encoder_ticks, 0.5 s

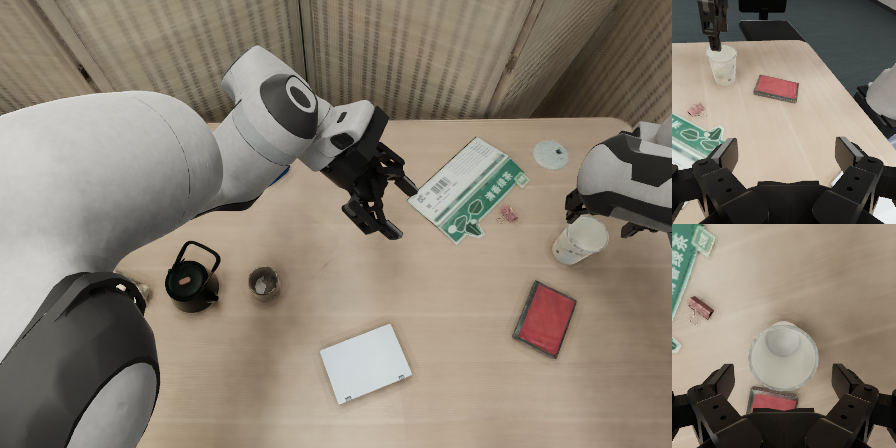R joints -47 9 25 -134 -5 142 -47, 475 -442 128, 0 1 -100, -28 -96 -1, 85. L joints -8 15 -12 -119 -56 111 72, 452 -93 214, -36 -72 -59, -93 33 17, 85. Camera 121 -3 880, 42 2 -91, 2 -100 -2
1510,2150,2333,521,1985,3663,1513,85,1962,2224,1913,695,1416,3312,2872,85

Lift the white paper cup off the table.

1513,2149,2330,521,1982,3662,1516,85,1956,2243,1903,711,1390,3319,2872,85
